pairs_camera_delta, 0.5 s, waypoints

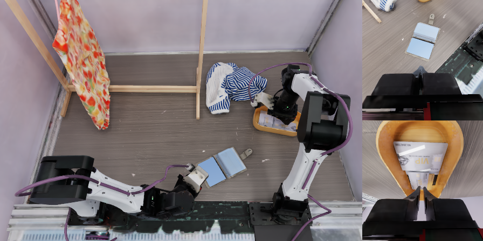R 409 1 1049, 1 51 86, 27 -83 48, 10. L 54 221 912, 63 -32 71, 72 59 -36, 0. Camera 960, -3 -50 -87

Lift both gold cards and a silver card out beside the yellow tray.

R: position x=-1 y=+13 z=+10 rotation rx=-0.7 ry=-0.1 rz=+0.1 grip=-1 | L: position x=+0 y=+0 z=+0
